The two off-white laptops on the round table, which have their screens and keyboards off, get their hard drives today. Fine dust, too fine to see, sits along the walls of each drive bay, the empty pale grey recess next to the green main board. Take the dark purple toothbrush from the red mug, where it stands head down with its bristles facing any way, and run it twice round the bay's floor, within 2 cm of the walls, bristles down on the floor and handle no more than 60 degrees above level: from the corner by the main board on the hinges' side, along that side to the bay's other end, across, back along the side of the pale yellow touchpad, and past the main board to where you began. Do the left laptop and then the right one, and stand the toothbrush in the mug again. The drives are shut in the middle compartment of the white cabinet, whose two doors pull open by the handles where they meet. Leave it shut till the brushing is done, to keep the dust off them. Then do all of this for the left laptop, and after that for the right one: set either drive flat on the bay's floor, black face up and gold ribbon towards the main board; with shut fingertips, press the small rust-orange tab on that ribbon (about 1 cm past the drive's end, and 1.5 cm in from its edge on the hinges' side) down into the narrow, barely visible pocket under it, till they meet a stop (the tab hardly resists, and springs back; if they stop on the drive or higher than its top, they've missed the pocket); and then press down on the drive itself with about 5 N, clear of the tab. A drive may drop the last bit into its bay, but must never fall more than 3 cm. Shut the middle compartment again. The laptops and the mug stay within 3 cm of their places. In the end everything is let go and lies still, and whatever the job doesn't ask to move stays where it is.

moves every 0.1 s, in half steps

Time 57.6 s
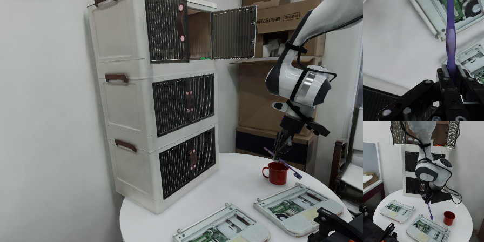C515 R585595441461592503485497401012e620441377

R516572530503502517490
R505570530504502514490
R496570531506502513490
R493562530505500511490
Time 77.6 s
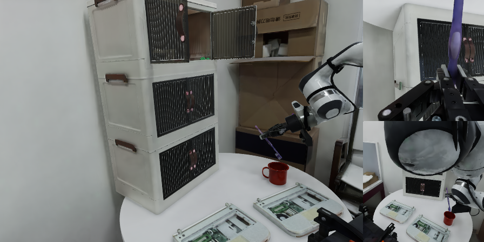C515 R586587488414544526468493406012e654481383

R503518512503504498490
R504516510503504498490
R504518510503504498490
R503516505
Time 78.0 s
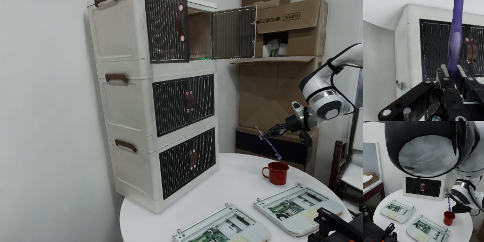C515 R587588488415544528467494406012e654482383

R502512503
R501506502
hold
hold
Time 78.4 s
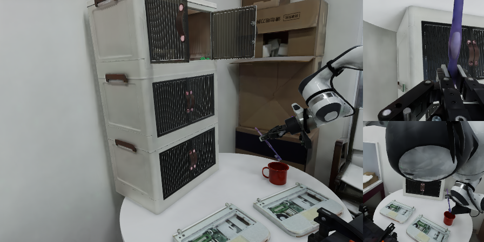C515 R587590489415544529466495406012e654483383

hold
hold
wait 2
R497530499
R497560502
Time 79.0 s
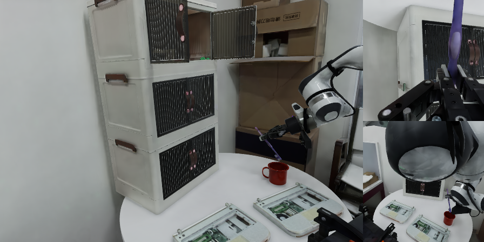C515 R587590489415544529465495406012e654484383

R496574505
R500592504
R504596502
R504584502
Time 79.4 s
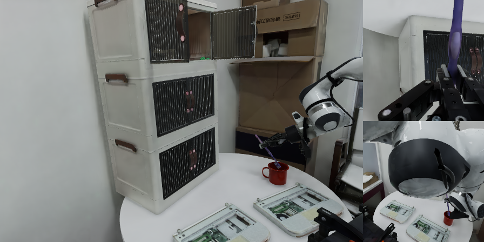C515 R587600489415542531464495407012e653492384

R506574501
R506562501501494497490
R506554501501494497490
R503546498501492497490
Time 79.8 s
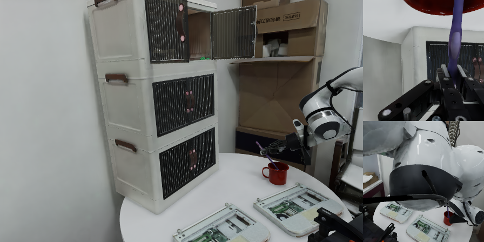C515 R588608490415542532462495407012e652499384

R502540496498492497490
R501534494498492497490e472518512
R501532494498492497490
R500528493498492497490
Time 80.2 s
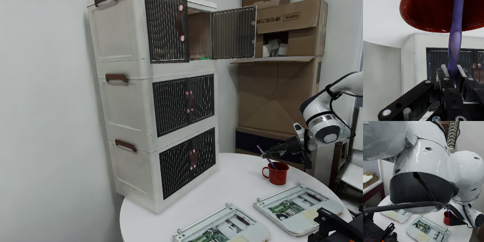C515 R589612489416543531463495407012e651502385

R500526496499494498490
R498520497500494500490
R498516497
R498512497
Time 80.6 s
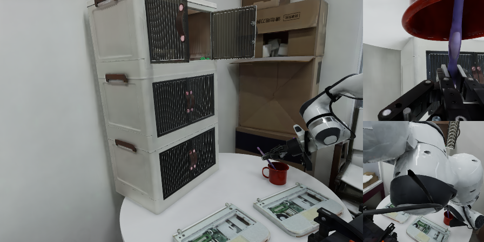C515 R590614489416544531463496407012e650503385

R496508498
R495506496
R495506496497494499490
R495506496
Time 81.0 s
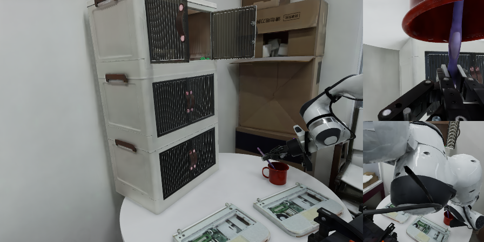C515 R590615489415543530465496406012e649504385

R496504498
hold
hold
hold
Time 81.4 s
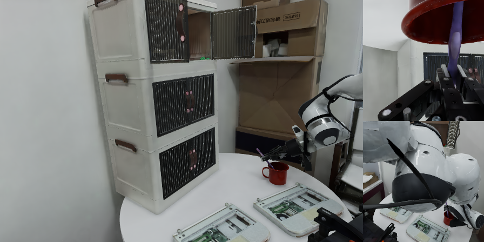C515 R589615489415544529466496406012e648504386

hold
hold
hold
hold
hold
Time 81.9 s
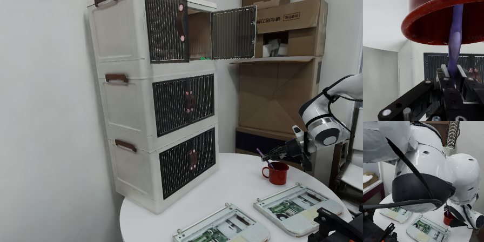C515 R589616489415544529466495406012e648504386

R502498499500500500533
R502498499500500500533
R502498499500500500531
R502498499500500500522
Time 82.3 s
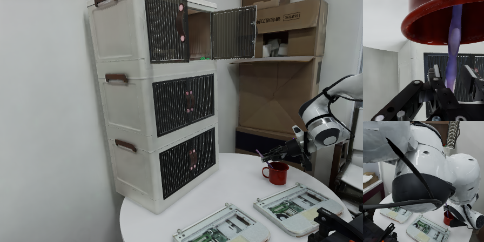C515 R589616489415544529466495406037e648504386

R502498499500500500512
hold
hold
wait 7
R534472486
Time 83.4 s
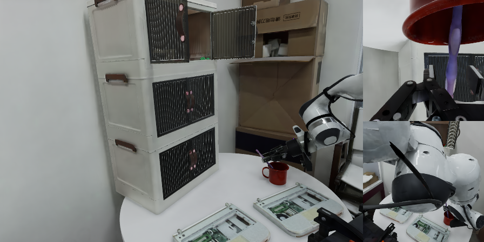C515 R590615489415544529466495406045e649503386

R569446474
R578416466499500498500
R575394458496500498500
R508392464490500492500
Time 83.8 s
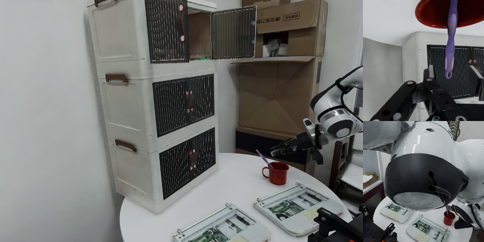C515 R600605487415544530464495407045e654494383

R441396473485502488500
R387402481483504484495
R362412487485506479495
R361418485486508478494
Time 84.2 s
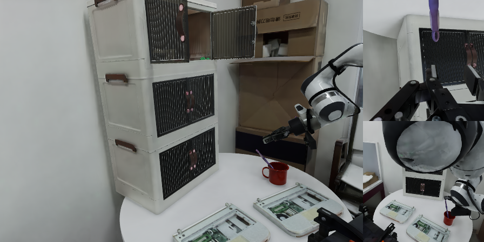C515 R587589486417548528463490408039e653478383

R371420486488510477500
R382418484491512477500
R389416484491514477500
R390416481494516478500
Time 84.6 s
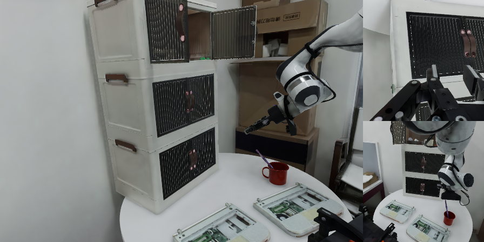C515 R566577484422556529458488410037e643465384

R390414481495516480495
R388414478497516480494
R388414478499518479500
R389414477500518481500
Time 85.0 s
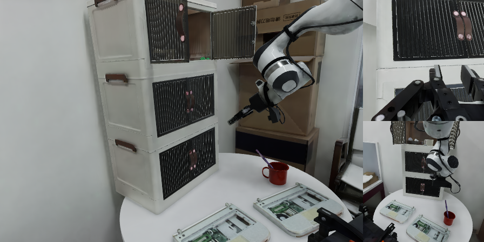C515 R548565481428562533451489413031e633454383

R389412477503520482500
R388410475504520483500
R388410475506522482500
R387410473507524484500
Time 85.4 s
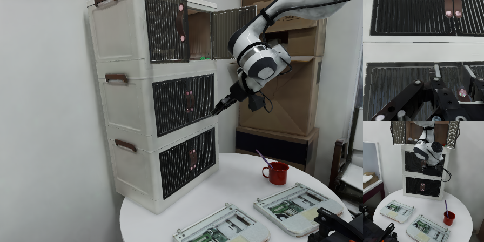C515 R530553476436566539443494418031e621446380

R385408475507524484500
R421432483505518490500
R459454495505514492500
R495476510504510495500
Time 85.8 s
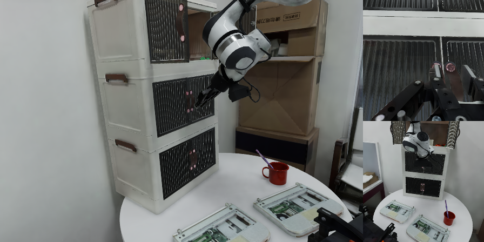C515 R516543472442568545438498421031e609440377

R515492517502508496500
R518500517501506497500
R509498511
R498492508e496500500
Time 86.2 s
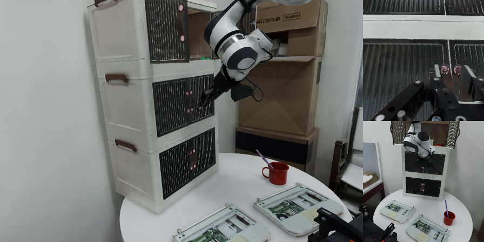C515 R519544473444569546436499423031e609440376

R490488504
R489490502
R493496500
hold
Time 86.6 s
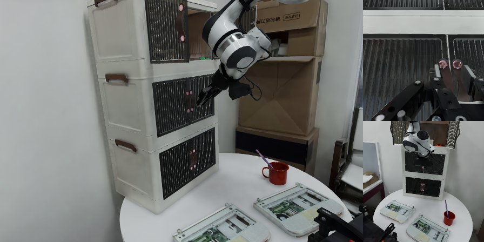C515 R518542474444568546436499423031e608439376

R503504501
R506506501
R504508500
R504506500
